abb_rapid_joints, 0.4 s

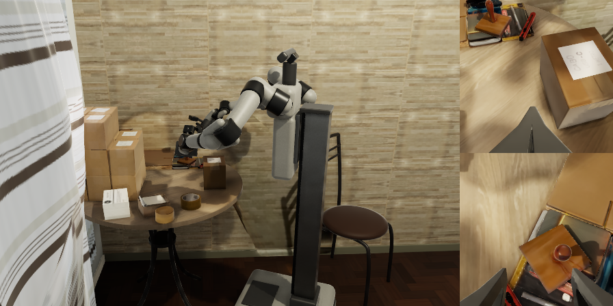R joints -27 51 -27 -86 27 24 -42, 608 -267 158, 47 51 -72, 74 -67 1, 50. L joints -29 62 -48 -113 34 5 -41, 471 59 214, 15 -85 -50, -98 -18 0, 0. Torso joints 686. Base. Camera -341 1728 883, 33 -88 -34, -94 -35 0
T_ROB_R: MoveAbsJ [-26.7,51.0,-26.6,-85.9,26.7,24.0,-42.1], vmax, fine, tool0;
T_ROB_R: g_MoveTo 50.2;
T_ROB_L: MoveAbsJ [-29.5,61.8,-47.8,-112.6,34.0,4.9,-40.6], vmax, fine, tool0;
T_ROB_L: g_MoveTo 0.0;
Set_torso [686.4];
Set_base [0.0,0.0,0.0];

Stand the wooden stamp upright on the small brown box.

T_ROB_R: MoveAbsJ [-26.7,48.2,-25.6,-82.5,26.0,25.1,-40.8], vmax, fine, tool0;
T_ROB_R: g_MoveTo 50.1;
T_ROB_L: MoveAbsJ [-29.6,61.2,-46.8,-111.3,34.8,4.0,-42.0], vmax, fine, tool0;
